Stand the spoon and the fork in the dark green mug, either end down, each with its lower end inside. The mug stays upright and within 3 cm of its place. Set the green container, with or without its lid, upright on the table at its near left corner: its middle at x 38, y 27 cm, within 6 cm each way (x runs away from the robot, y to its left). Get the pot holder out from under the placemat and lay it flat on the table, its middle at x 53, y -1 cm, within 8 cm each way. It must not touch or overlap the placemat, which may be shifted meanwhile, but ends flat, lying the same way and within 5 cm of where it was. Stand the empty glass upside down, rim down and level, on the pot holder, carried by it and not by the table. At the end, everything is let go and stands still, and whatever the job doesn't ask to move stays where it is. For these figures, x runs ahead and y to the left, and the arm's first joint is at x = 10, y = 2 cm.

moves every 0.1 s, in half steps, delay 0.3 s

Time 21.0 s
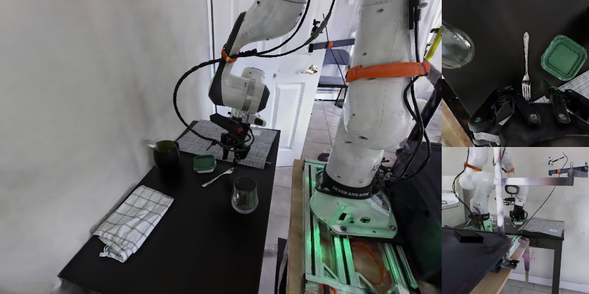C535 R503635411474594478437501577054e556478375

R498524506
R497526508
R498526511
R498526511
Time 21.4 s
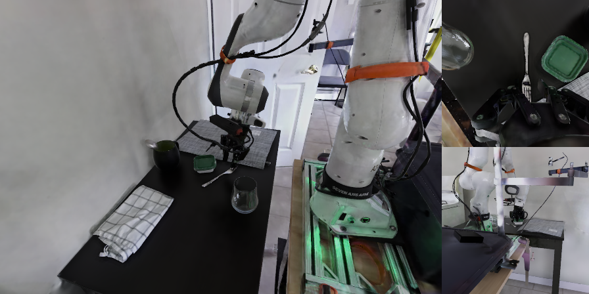C535 R502636411473594477437501577046e555479375

R498526511503498499500
R500520512
R501520510
R501520510
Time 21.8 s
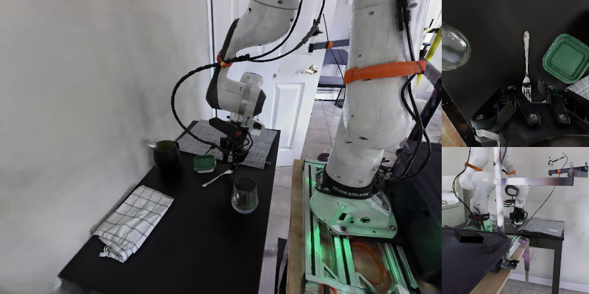C535 R502639411473593477436501577046e552480377

R502522508
R503522507
R503522507
R503520507
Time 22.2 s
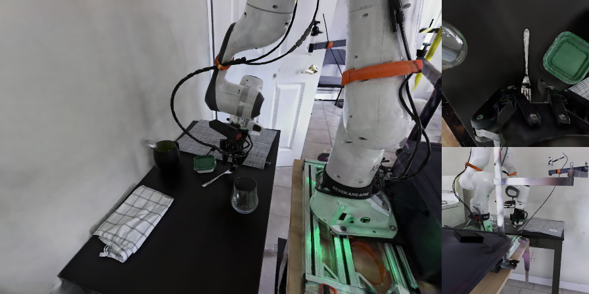C535 R501642411473593476436501577046e549482378

R504520509
R504518509
R504520509
R504520509
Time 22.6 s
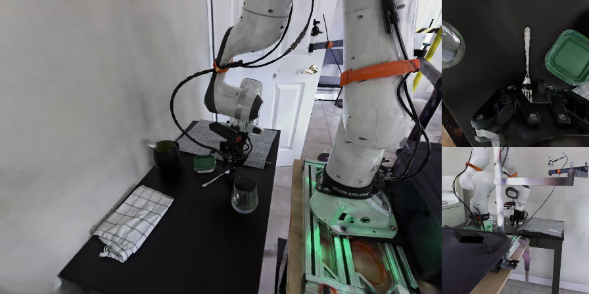C535 R501644411473593476436501577046e547483380

R505520510
R505520510505500496500
R506520509505500496500
R506524509505500496500
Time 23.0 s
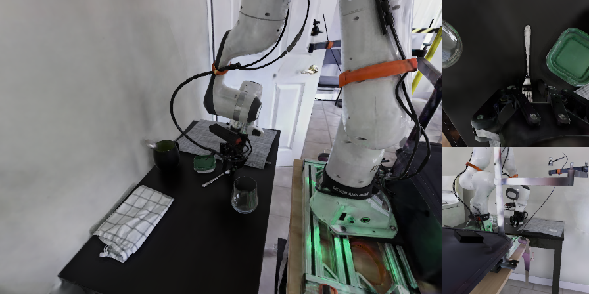C535 R501646411472593476436501577046e545485380

R500500500500500500500
hold
hold
hold
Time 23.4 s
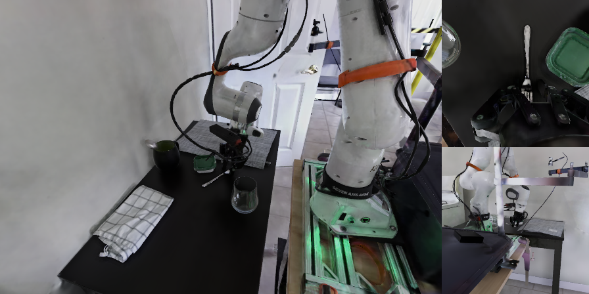C535 R501646411471593476436500577046e545485381

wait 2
R502500501500500500460
R502500501500500500460
R500500500
R500500500500500500510
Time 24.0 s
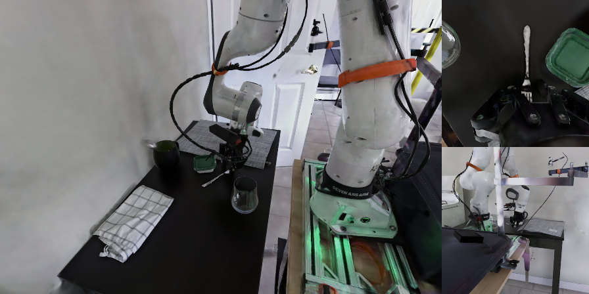C535 R500646411471593476436500577045e545485381

R501488498500500500519
R501488498500500500523
R501488498500500500520e512492493
R501488498500502500511
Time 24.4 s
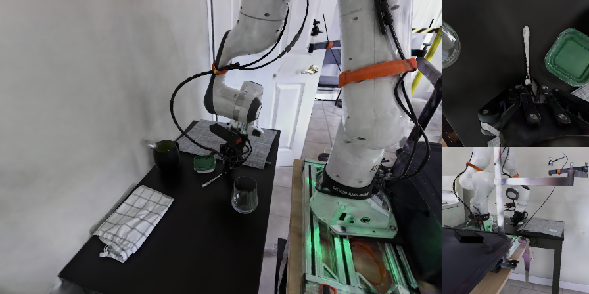C535 R500646411471593476436500577023e545485381

R501488498
R501488498
R501488498
R501488498
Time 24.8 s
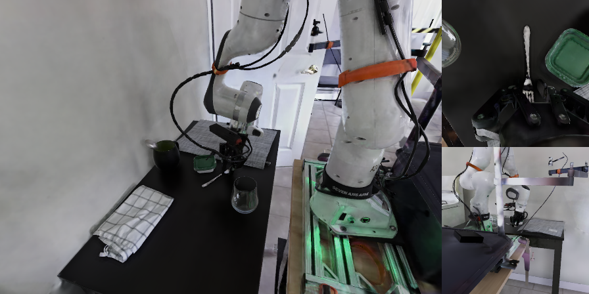C535 R500646411471593476435500576043e545485381

R502490497
R505492496
R506496494
R505498496
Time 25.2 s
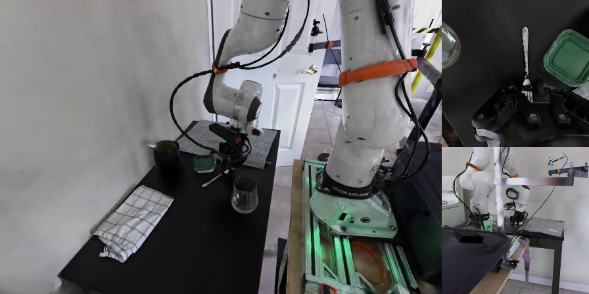C535 R500645412471593476436500577043e546484380

R504500498
hold
hold
hold
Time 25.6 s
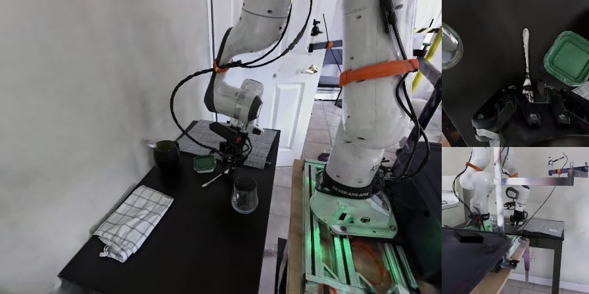C535 R500644411471593476436500577043e547484380

hold
R501504506500498500490
R504506509500498500490
R504510509500500500492
R504514509
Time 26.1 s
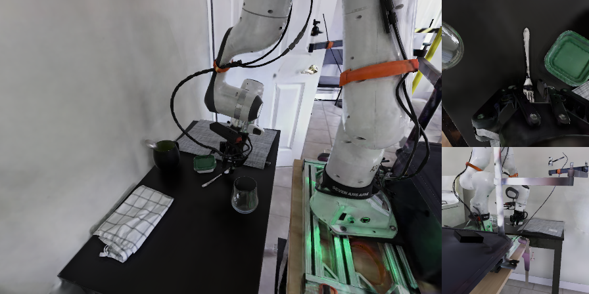C535 R501644411471593476436500577042e547483380

R501516506
R500520504
R501524503
R500526504
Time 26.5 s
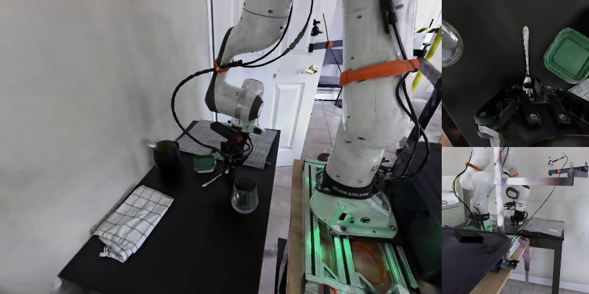C535 R501644412471593477436500577033e547483380

R498528503
R497526505
R493524507
R492520509
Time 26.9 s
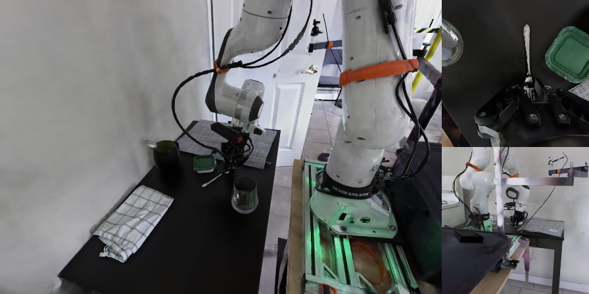C535 R502645412472593476437501577033e547484380

R490518508
R489518510
R489518510
R490516508
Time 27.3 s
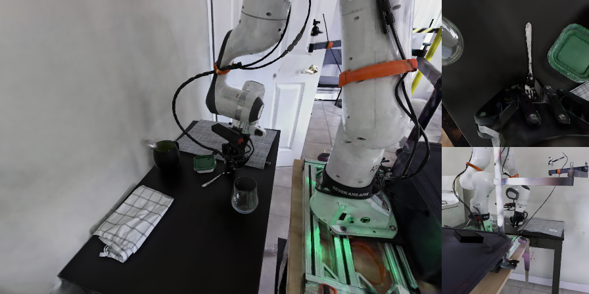C535 R503646411472593476437501577033e546484381

R500500500500500500500
hold
hold
hold
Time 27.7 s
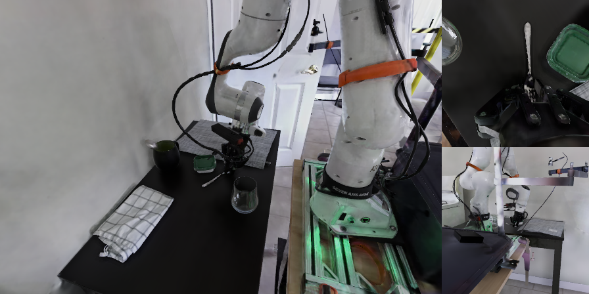C535 R502646412471593476437500577033e546484381

R501500498500500500467
R501498498500500500467
R501498498500500500469
R501500498500500500478
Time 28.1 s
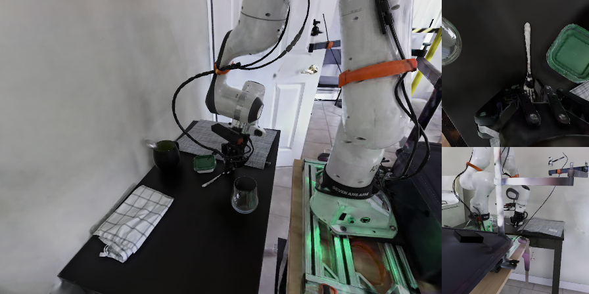C535 R502646412471593476437500577031e546484381

R501484498500500500479
R501468498500500500479
R500426500
R496386500501498498490
R473350502507490497490
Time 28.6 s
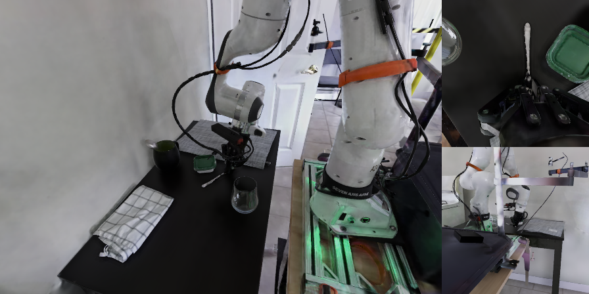C535 R502646412471593476436500577022e547484380

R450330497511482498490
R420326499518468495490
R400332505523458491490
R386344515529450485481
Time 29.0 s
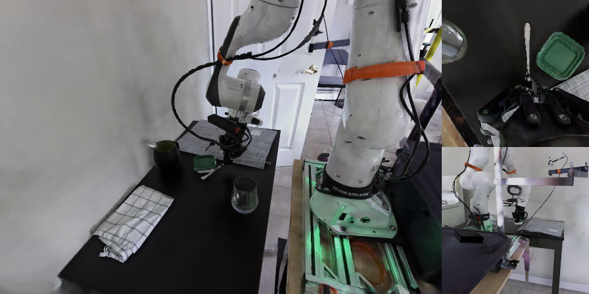C535 R500634416476594478433501574022e555479376

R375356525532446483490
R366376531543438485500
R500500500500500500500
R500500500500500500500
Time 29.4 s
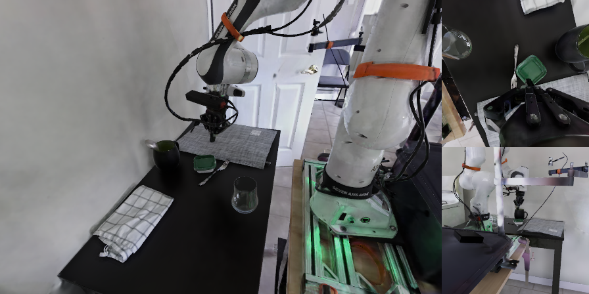C535 R485610418485598486417495556000e568474368

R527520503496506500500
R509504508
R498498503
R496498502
